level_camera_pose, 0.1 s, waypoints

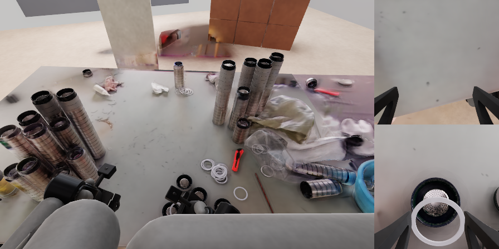R -39 702 243, -60 76 27, 41 1 91, 56. L -279 640 246, 7 97 23, 95 1 -30, 84. Base. Camera 771, 0 72 69, 100 0 0
R490675311440576527541501591056 L430660311507597523595501470084 B500500500

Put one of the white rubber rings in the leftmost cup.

R489676311440576527541500591051 L431660312506597524596501471084
